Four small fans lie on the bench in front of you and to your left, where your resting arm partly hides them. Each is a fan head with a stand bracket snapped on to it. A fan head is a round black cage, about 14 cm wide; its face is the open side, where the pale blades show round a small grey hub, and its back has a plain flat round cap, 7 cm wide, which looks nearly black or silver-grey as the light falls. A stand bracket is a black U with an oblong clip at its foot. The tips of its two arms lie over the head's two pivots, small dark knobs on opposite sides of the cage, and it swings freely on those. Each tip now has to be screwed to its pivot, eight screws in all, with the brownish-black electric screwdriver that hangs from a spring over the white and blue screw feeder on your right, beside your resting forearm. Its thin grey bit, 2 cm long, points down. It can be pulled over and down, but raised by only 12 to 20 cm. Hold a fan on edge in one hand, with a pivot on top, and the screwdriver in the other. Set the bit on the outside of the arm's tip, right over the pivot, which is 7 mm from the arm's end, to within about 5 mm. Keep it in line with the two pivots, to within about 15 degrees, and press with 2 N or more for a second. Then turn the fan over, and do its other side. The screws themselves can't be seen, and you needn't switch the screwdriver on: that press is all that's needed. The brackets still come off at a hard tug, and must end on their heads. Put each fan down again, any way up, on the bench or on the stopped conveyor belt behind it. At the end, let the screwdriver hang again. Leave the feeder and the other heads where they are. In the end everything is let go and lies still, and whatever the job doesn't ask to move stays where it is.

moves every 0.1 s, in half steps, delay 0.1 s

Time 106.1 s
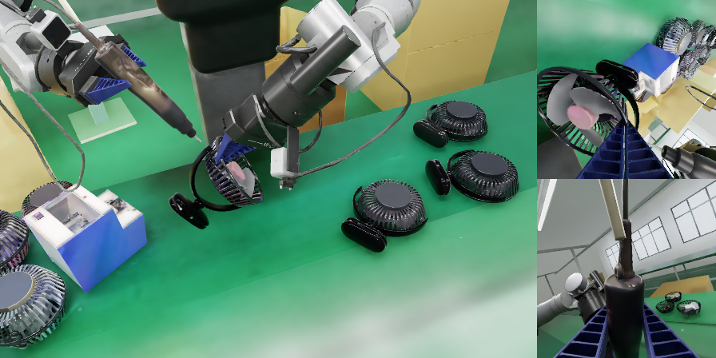C543 R449573388574467442453535419037e355568477 L470621391431572498435437457004e549575448

R504512499
R504514499
R504516501
R504514501
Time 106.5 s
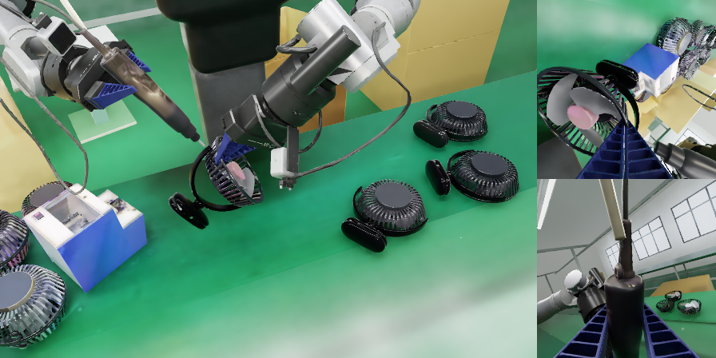C543 R450575388574467442453535419037e356570477 L470621391430572498435437457004e549575448

R502514501
R502514499
R502512499
R500510500
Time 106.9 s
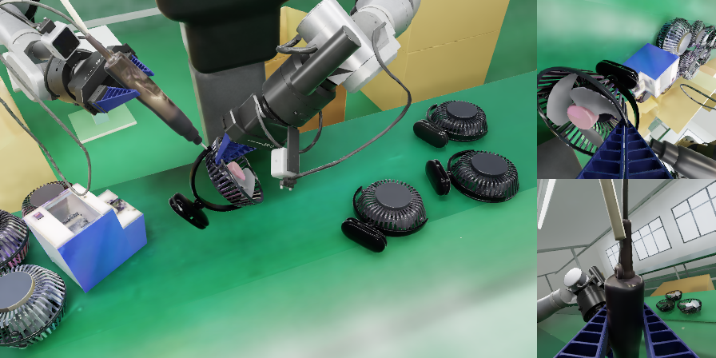C543 R451577388574466442453535419037e356572477 L470621391431572498435437457004e549575448

R500510500
R500508500
R500508500
R500508500
R500508500
R500508500
R500508500
R500508500
R500508500
R500508500
R500508500
R500508500
R500508500
R500508500
R500508500
R500508500
R500508500
R492492498
R487476496
R488476497 L509504490508488502497
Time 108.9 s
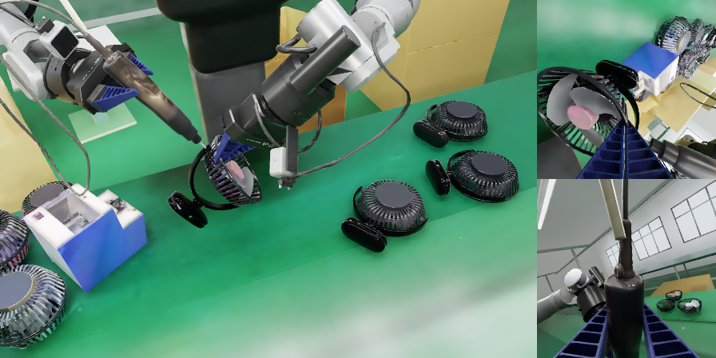C543 R450576388574467442453535419037e356571477 L469620392430571499436436457004e549575448

R496478499 L515508484519474506497
R498490499 L520514483525468507497
R500494500 L522516482525470507497
L524516484525470507497
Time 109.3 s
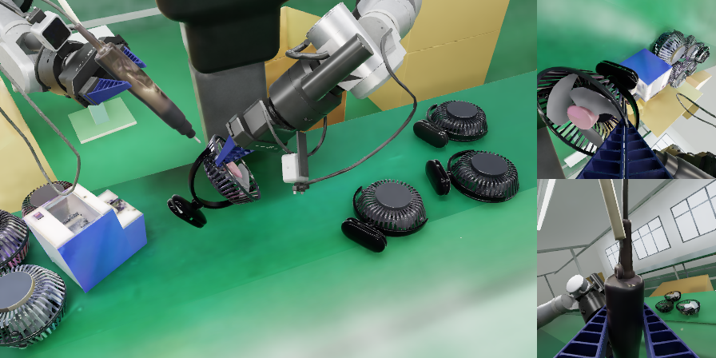C543 R449573388574467442452535419037e355568477 L471621389427568496447440440004e550577449

L524516484525470507497
L524516488527470508497
L524516488527470508497
L524520488527472508497
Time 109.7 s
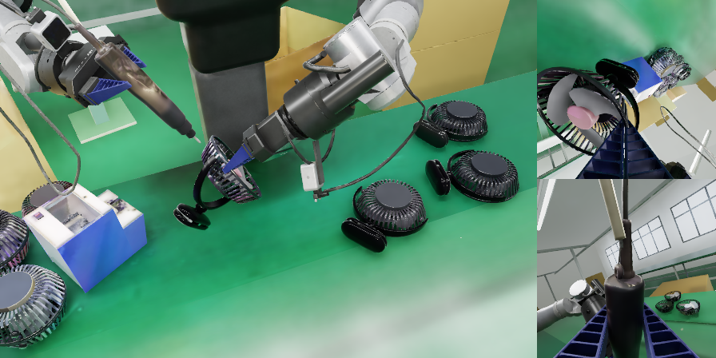C543 R449573387574467442453535419037e355568477 L474622386424564493466450420004e551579451

L524520490527472508497
L523522492529472509497
L525522495528472510497
L524522497528472510497
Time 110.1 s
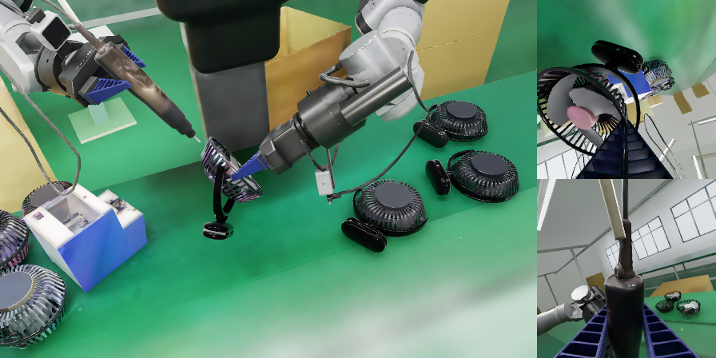C543 R449573387574467442453535419037e355568477 L477625384421560490487466407004e553582453

L523524499529474509497
L521522500528474510497
L521524500528474510497
L522526502528474510497
